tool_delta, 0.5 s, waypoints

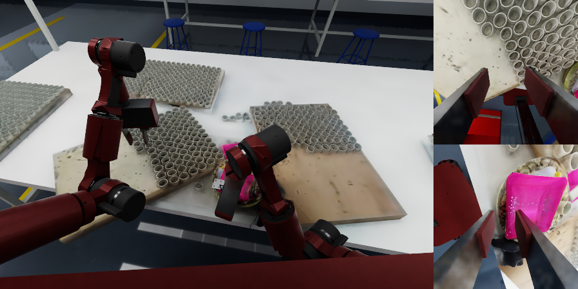R 45 566 303, 2 96 29, 33 -28 90, 25. L -255 492 461, 0 100 1, 100 0 5, 45. Base. Head -3 48. Camera 673, 0 74 67, 100 0 0

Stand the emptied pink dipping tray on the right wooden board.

R502505510500500500499 L500500500500501500499 B500500500 E500499
